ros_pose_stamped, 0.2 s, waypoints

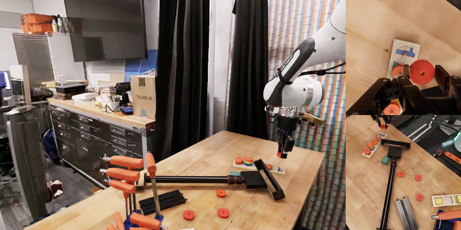R 376 -404 98, 2 -1 -100, -55 84 -2, 35. Camera 153 463 475, 68 -69 -25, -72 -70 -2
pose: {position: {x: 0.3760, y: -0.4042, z: 0.0978}, orientation: {x: -0.286, y: 0.958, z: -0.006, w: 0.007}}
gripper: {position: 0.0355}

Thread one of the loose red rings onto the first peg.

pose: {position: {x: 0.3866, y: -0.4206, z: 0.0710}, orientation: {x: -0.261, y: 0.965, z: 0.000, w: -0.002}}
gripper: {position: 0.0000}
